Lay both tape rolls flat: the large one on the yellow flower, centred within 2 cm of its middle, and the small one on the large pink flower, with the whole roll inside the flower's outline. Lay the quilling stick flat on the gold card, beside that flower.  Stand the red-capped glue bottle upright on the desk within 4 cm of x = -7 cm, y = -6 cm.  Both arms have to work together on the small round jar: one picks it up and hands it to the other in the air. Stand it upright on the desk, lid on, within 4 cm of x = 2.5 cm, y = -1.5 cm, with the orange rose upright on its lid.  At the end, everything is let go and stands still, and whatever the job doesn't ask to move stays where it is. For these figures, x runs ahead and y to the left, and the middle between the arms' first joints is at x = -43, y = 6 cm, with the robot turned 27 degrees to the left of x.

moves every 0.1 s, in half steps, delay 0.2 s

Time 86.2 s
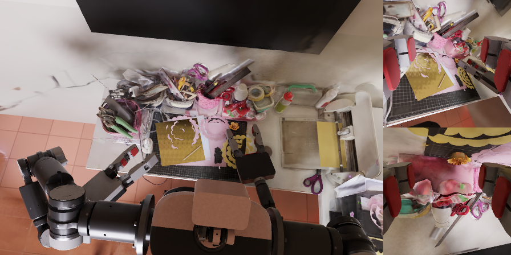C571 R565811358484531594401500483106e616773212 L463766319564524573571445456106e373735298

R500500500
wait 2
R493504507500498500480
R487508513500498500480
R489512514500500500489
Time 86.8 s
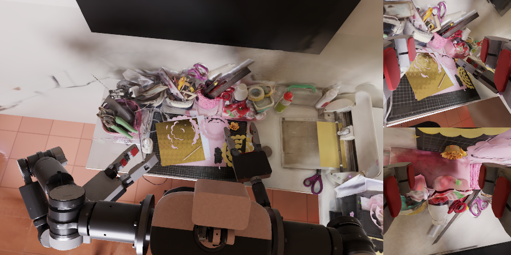C571 R564811359484530594401501483077e615774215 L463766319564524573571445456106e373735298

R490514515500500500481
R492516516
R495516516
R497516517
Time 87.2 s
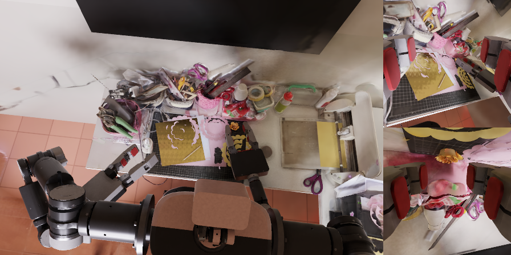C571 R561814362483531594402500482067e614775219 L463766319564524573571445456106e373735298

R498518515500500500506
R498512511500500500485
R498506506500500500487
R501504503500500500493
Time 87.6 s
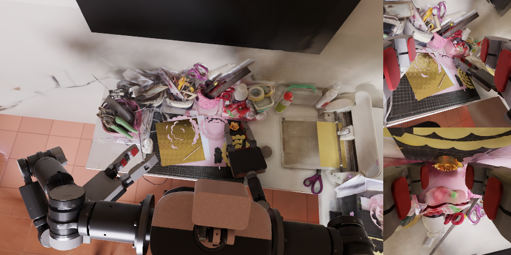C571 R560817365483531594402500483045e615776223 L463766319564524573571445456106e373735298

R499504502500500500485
R500502500500500500508
R502502501
R502502501500500500507
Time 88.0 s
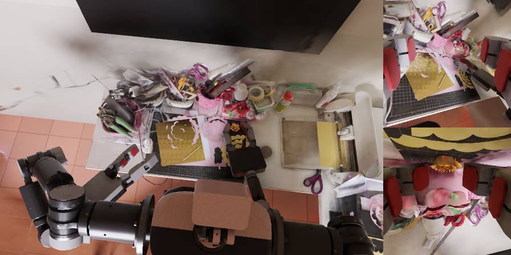C571 R560817366484530594401500483033e615776224 L463766319564524573571445456106e373735298

R500500500
hold
hold
R500494500
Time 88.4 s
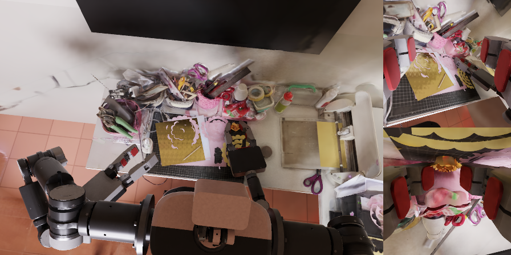C571 R560817366484530594401500483037e615776224 L463766319564524573571445456106e373735298

R500488500
R499482497
R500476496
R500484496
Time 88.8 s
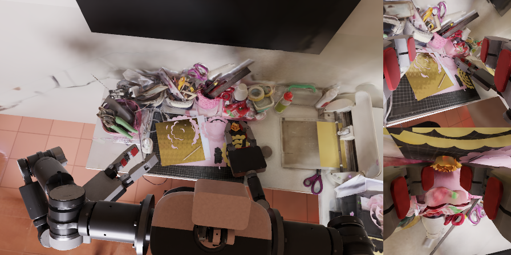C571 R561816366484531594402501483037e614776223 L463766319564524573571445456106e373735298

R500484496
R500476496
R502484497
R500484496
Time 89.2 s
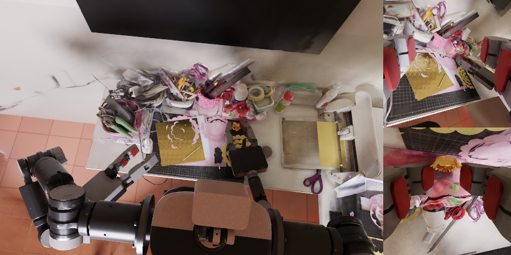C571 R561812365484531594402501483037e612775220 L463766319564524573571445456106e373735298

R502476494
R500484496
R498496499
hold
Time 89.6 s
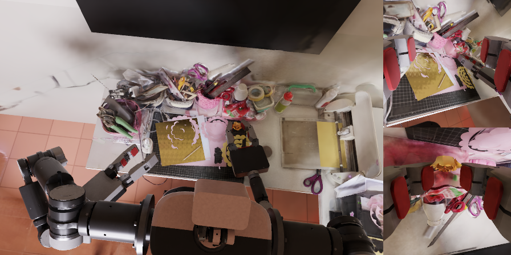C571 R561808364484531594401501483037e610774217 L463766319564524573571445456106e373735298

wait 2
R513504491498502499500e506498494
R542512467498508496500e527496477
R575518438499514494500e553490458
R596514416499518494500e572482446
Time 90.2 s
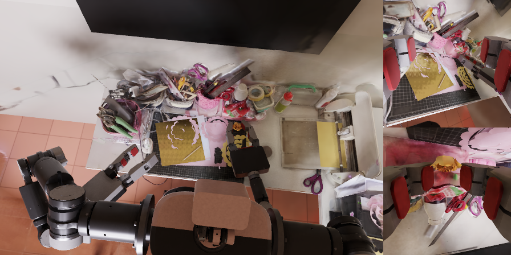C571 R564809361487532594401501486037e613773214 L463766319564524573571445456106e373735298

R602502402498518496500e583472444
R598486401500516500500e586466446
R583476413502514504500e579462458
R564476432502512504500e561468470
